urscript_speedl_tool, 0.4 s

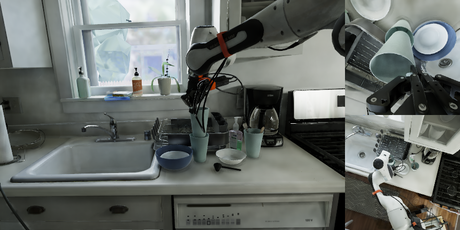R 78 189 911, -12 93 35, -80 12 -58, 4. Camera 439, -1 22 97, 100 4 0

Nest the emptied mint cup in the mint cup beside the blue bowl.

speedl(in_tool([0.059, 0.021, 0.142, 0.01, -0.01, 0.00]), a=5)
rq_move(255)
